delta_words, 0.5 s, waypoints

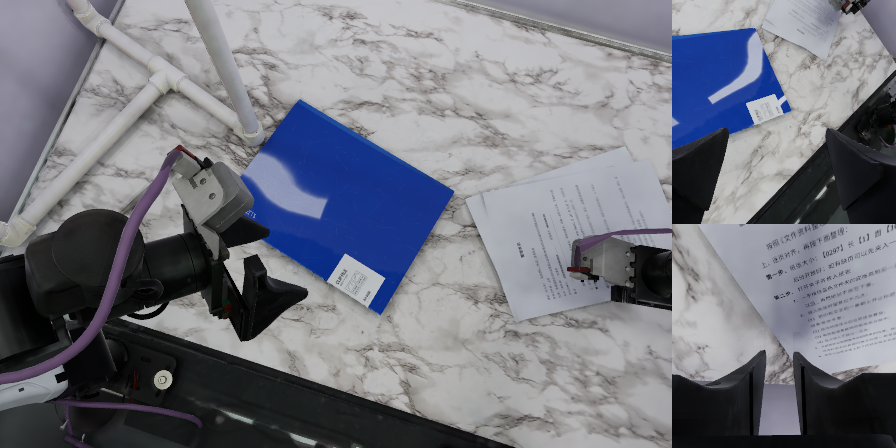R 468 710 77, 0 100 0, 17 0 99, 28. L -62 507 87, 83 42 36, 52 -37 -77, 91. Camera 748, 0 97 24, 100 0 0

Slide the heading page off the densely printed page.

R right 1 down 20 near 1 tipnear 1 cw 1 close 1 L right 0
